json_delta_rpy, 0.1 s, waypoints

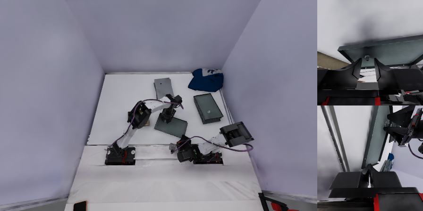R 109 -145 22, 77 37 -52, 55 4 84, 0. L 238 -19 27, -1 3 -100, -47 -88 -2, 43. Camera -167 40 969, 50 -1 -87, -1 -100 0

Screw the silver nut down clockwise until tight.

{"right": {"position": {"x": -0.1, "y": -2.0, "z": -2.0}, "rotation": {"roll": -0.9, "pitch": 1.2, "yaw": 0.2}}, "left": {"position": {"x": 1.8, "y": 0.2, "z": 5.7}, "rotation": {"roll": -0.4, "pitch": 0.2, "yaw": 32.1}}}
